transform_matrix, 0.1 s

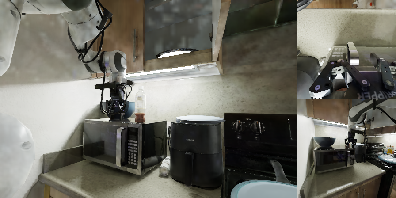R 574 186 307, 1 1 -100, 7 100 1, 61. Camera -30 -286 359, 90 43 7, 43 -90 1
matrix: -0.997 0.071 0.006 0.574 0.071 0.997 0.005 0.186 -0.005 0.006 -1.000 0.307; gripper: 0.061

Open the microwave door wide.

matrix: -0.996 0.089 -0.006 0.584 0.089 0.996 -0.005 0.181 0.005 -0.006 -1.000 0.305; gripper: 0.062
